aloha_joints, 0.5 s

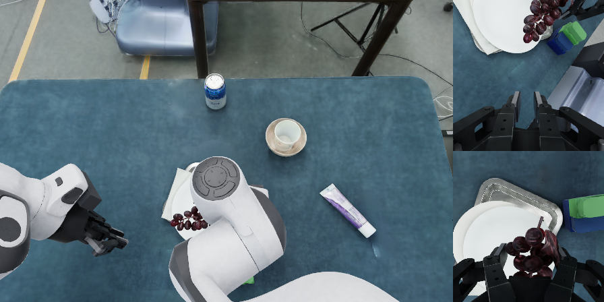R joints -1 1 32 -146 -3 146 82, 384 -17 135, 0 -3 -100, -100 6 0, 57. L joints 2 -24 6 -157 -27 119 23, 325 206 218, -13 -45 -88, -67 -62 42, 18. Camera 250 -28 882, 38 2 -92, 2 -100 -1
[0.033, -0.419, 0.106, -2.744, -0.463, 2.072, 0.393, 0.21, -0.014, 0.012, 0.561, -2.552, -0.054, 2.544, 1.436, 0.67]

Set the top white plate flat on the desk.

[0.000, -0.219, 0.180, -2.836, -0.938, 2.203, 0.348, 0.21, -0.041, 0.026, 0.537, -2.524, -0.026, 2.546, 1.262, 0.20]
